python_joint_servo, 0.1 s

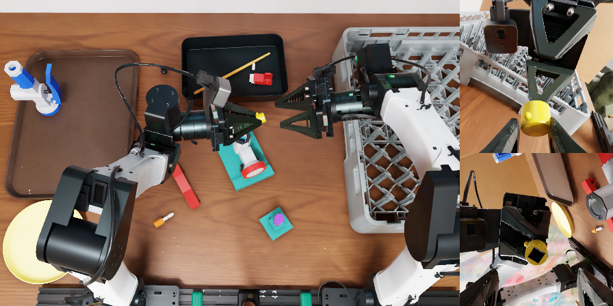R joints 5 107 79 -50 -74 34, 354 -61 214, -2 96 -27, -35 -26 -90, 53. L joints -15 104 45 50 67 -23, 347 -3 201, 13 -99 -6, -85 -15 51, 19. Camera 29 38 898, 34 1 -94, 1 -100 0
right.servo_j([0.089, 1.872, 1.382, -0.877, -1.293, 0.586])
right.gripper.move(0.053)
left.servo_j([-0.268, 1.814, 0.792, 0.866, 1.176, -0.406])
left.gripper.move(0.019)

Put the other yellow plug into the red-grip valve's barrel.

right.servo_j([0.113, 1.849, 1.334, -0.777, -1.282, 0.691])
right.gripper.move(0.054)
left.gripper.move(0.013)
